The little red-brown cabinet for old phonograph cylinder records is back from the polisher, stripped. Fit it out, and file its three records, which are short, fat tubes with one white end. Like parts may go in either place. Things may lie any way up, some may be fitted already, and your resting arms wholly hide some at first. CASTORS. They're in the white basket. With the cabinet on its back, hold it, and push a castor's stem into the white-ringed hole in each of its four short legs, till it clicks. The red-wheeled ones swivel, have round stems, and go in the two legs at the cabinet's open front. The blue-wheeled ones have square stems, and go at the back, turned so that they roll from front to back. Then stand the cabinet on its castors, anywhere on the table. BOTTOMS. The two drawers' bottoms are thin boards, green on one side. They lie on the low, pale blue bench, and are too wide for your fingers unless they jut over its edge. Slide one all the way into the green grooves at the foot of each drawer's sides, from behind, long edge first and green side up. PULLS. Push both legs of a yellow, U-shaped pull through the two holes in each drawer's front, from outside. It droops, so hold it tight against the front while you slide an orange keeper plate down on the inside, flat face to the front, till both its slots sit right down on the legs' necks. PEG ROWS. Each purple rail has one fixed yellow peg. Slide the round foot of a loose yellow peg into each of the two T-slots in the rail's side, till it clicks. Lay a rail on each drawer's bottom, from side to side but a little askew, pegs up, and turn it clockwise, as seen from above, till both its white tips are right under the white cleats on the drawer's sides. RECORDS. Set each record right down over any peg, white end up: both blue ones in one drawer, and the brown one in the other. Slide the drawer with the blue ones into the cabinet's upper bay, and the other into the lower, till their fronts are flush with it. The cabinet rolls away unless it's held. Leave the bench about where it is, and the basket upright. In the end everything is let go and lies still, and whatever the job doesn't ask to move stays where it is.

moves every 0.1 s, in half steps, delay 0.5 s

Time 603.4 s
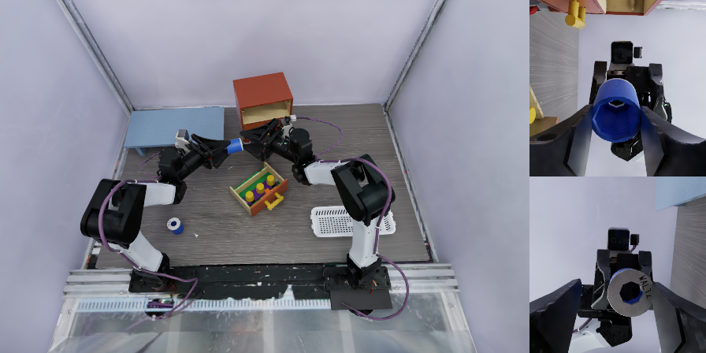C560 R483682394414501552503600504061 L464684391569507572508400502043

R487506482497490499500 L514478498508506499490
R485506482497490499500 L514478498508506499490
R485506482497490499521 L514478498508506499490
R485506482497490499521 L514478498508506499490
R485508482496490500515 L514476498510506498490
R485514482495490498500 L514470496512506497490
R485516482495490498500 L512470497512506497490
R485516482495490498500 L512472497512506497490
R485516482495490498500 L514470496512506497490
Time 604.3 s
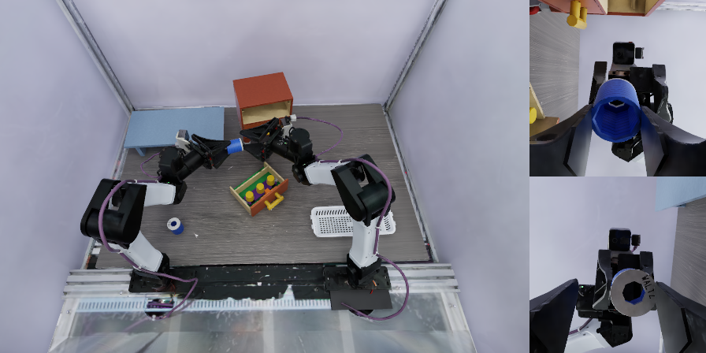C560 R483681394414500552503600505074 L464684391569508572508400503043

R485516482495490498500 L506470495512506497490
R485516482495490498500 L499470492512506497490
R485516482495490498500 L493470490512506497490
R485516482495490498500 L488470488512508497490
R486516484495490498500 L481468487512506497490
R487514486495492498500 L475468487512504497490
R491514489495494498500 L478468490512502497490
R492514493495496498500 L480468494512498497490
R497514497 L484470494512498497490
R497514499 L485472496510496498490
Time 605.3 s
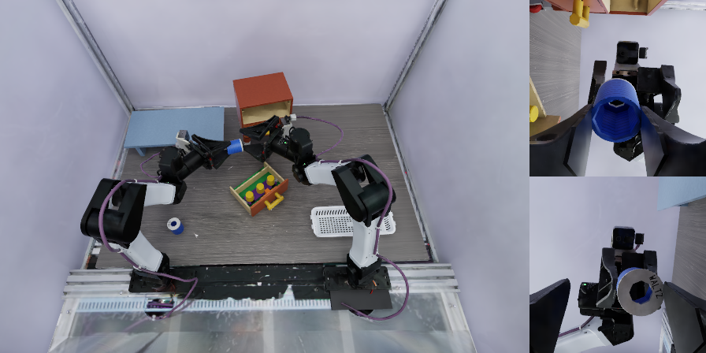C560 R483681393414500551503600506081 L464685390570508571508400504043

R498512501 L494470496510496498490
R498512501 L501470497510496498490
R498512501 L501470497510496498490
R498510501 L506470499512498497490
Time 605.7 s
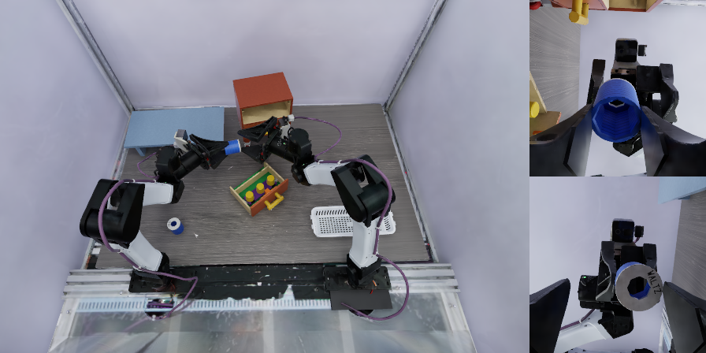C560 R482681392413500549503600505081 L462684390571508570508400503043

R498510501 L512468501512498497490
R498508501 L513468501512498497490
R497508499 L518466501512498497490
R497508497 L522466501512500497490
R495508498 L522466501512502497490
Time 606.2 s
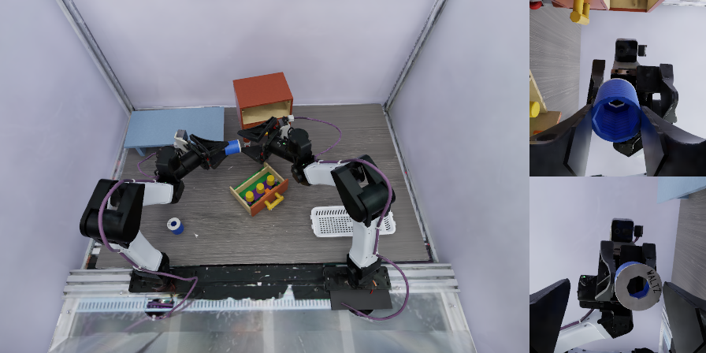C560 R482681392413500549503600505081 L462684390571508570508400504043

R493506494 L520464500512502497490
R492506493 L519464498514504496490
R490506493 L516462497514504496490
R490506493 L516462497514504496490
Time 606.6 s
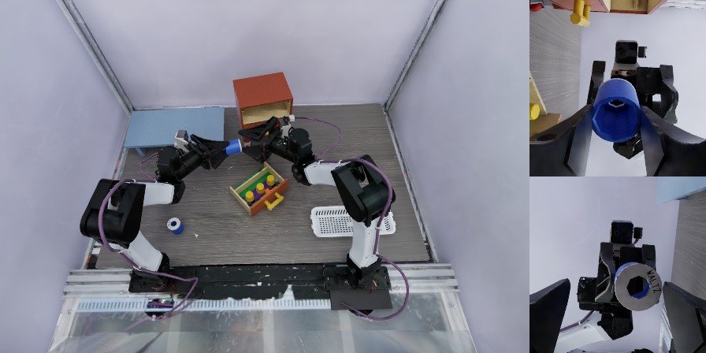C560 R482682392413501549503600504081 L463685390570509571508400504043

R490504493 L516462497514504496490
R490504493 L516462497514504496490
R490504493 L516462497514504496490
R490504493 L516462497514504496490
